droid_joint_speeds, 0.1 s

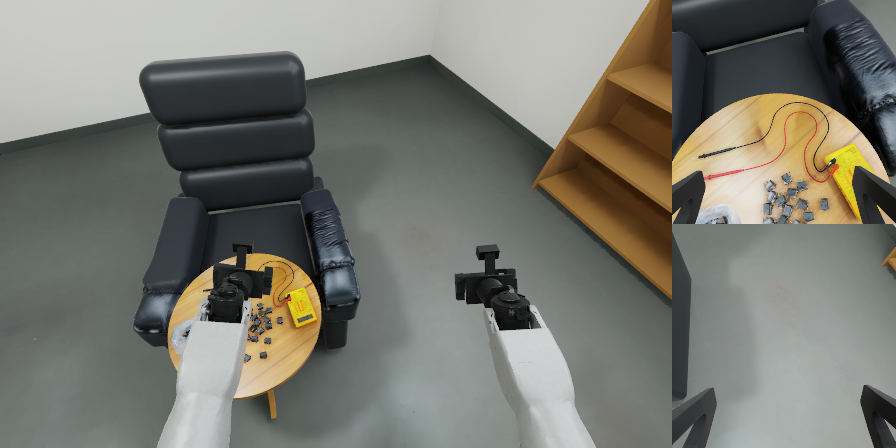R joints 7 -8 -1 97 1 -39 -1, 589 -299 284, 78 -11 -62, 0 -99 17, 89. L joints -5 9 0 -97 1 41 1, 600 283 294, 78 6 -63, -3 -99 -13, 89. Torso joints -205. Base. Camera 160 60 1022, 63 0 -78, 0 -100 0

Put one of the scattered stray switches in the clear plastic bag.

[0.00, 0.00, 0.00, 0.00, 0.00, 0.00, 0.00, 0.01, 0.00, 0.00, 0.00, 0.00, 0.00, 0.00, 0.00, 0.01, 0.000, 0.049, -0.008, -0.05]
